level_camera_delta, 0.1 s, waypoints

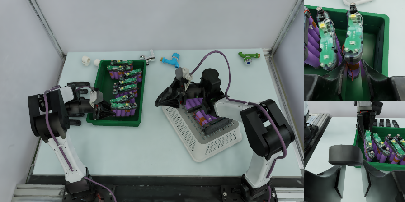R -4 755 491, -100 0 -7, -7 2 100, 26. L -225 893 529, 95 28 14, 13 2 -99, 22. Camera 963, -5 84 54, 100 6 0

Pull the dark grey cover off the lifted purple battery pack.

R500501500500500500474 L497518497496501504510
